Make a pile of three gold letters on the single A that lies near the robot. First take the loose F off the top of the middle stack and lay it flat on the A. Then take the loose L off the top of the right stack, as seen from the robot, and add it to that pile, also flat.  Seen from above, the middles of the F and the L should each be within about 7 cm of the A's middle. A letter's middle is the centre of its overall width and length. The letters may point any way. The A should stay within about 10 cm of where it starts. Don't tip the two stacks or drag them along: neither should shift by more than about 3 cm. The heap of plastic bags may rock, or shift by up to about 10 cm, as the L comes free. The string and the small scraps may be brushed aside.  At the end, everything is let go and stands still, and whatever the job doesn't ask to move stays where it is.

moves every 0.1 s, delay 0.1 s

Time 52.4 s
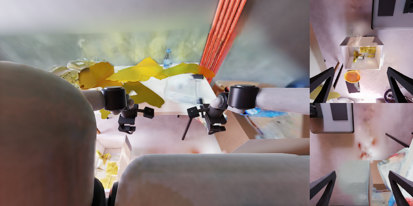C547 R560616322500600499500501600089e615529270 L470615322500600502500502400089e415528269

B514484503
B514484503
B514484503
B513485504
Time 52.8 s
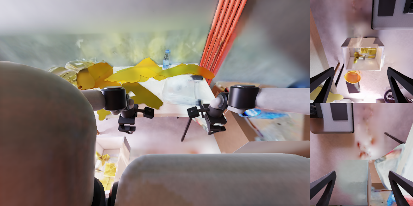C547 R562615322500600499499501600089e619528271 L473615321500600502502502400089e419528266

B513485504
B513485503
B513485503
B513484503
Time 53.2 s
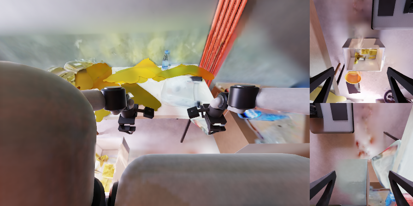C547 R561615320500600499499501600089e617528269 L471614319500600502501502400089e417527265

B513484504
B514484504
B514485504
B514485503
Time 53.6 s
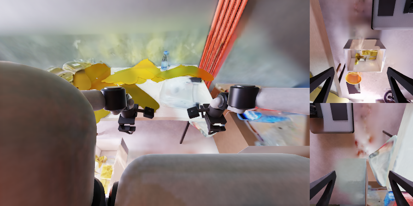C547 R560615320500600499501501600089e615528268 L470614321500600502499502400089e415527267

B513485503
B513485503
B513485503
B513485504
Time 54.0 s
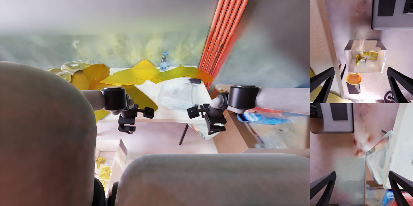C546 R567613325500600499500501600089e623526273 L477613325500600502500502400089e422525271

B513484504
B513484503
B513484503
B514484503
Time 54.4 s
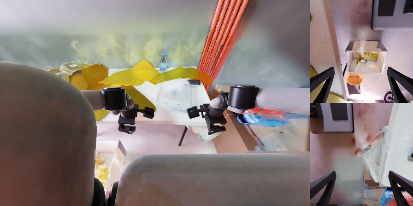C547 R560615324500600499500501600089e615528273 L470614325500600502500502400089e415527271

B514485504
B514485504
B513485503
B513485503
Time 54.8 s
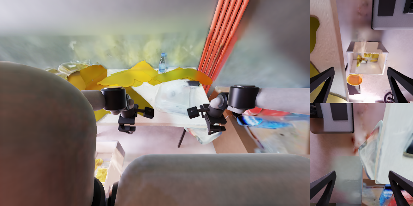C547 R560616320500600499501501600089e616529268 L470615321500600502500502400089e415528268

B513484503
B513484503
B513484504
B513485504
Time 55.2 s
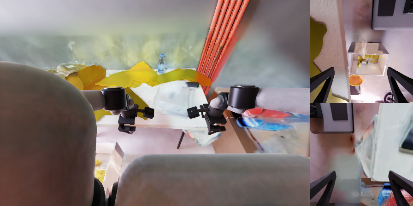C547 R558614320500600499500501600089e614527269 L468613320500600502500502400089e414526266

B513485503
B513485503
B513485503
B514484504
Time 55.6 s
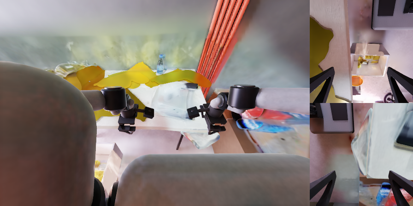C547 R562617321500600499501501600089e617530270 L472617322500600502500502400089e417530269

B514484504
B514484504
B513484503
B513485503
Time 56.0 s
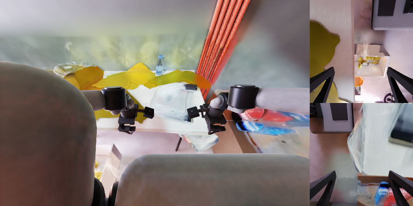C546 R559613319500600499501501600089e614526267 L470613321500600502499502400089e414526268

B513485503
B513485504
B513485504
B513484503
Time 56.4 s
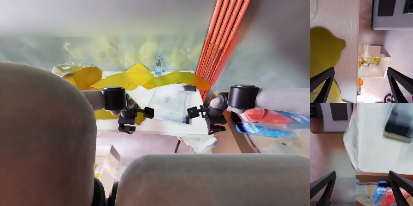C546 R557618325500600499500501600089e613531273 L467617325500600502500502400089e413530272

B513484503
B513484503
B514484503
B514485504
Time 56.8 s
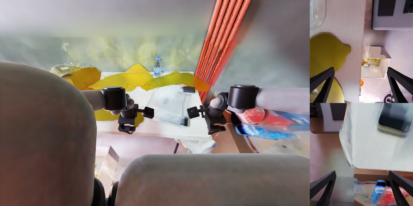C546 R557614324500600499501501600089e613527273 L468614325500600502499502400089e412526272

B514485504
B513485504
B513485503
B513484503
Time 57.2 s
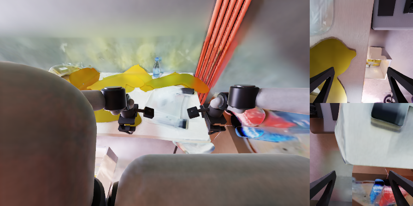C546 R561615320500600499500501600089e617527269 L471614321500600502500502400089e417527268

B513484503
B513484503
B513484504
B513485504
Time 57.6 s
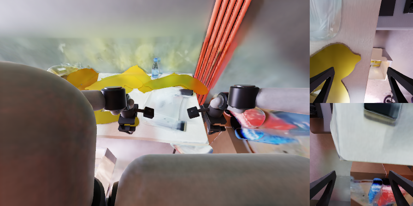C547 R560613323500600499500501600089e616526272 L470612323500600502501502400089e416525269

B513485504
B513485503
B513485503
B513484503
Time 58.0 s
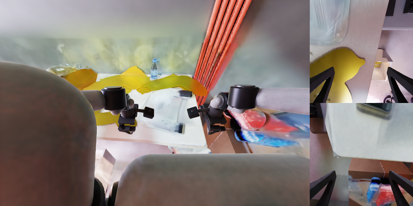C547 R554614322500600499502501600089e609527270 L465614325500600502498502400089e409527272

B513484504
B513484504
B510488502
B507492501
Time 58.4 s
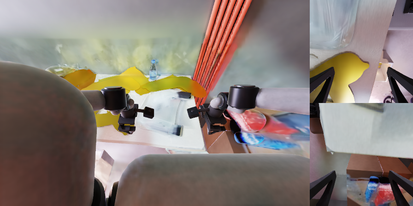C548 R562619321500600499501501600089e617532269 L472619322500600502500502400089e417532268

B504496501
hold
hold
hold
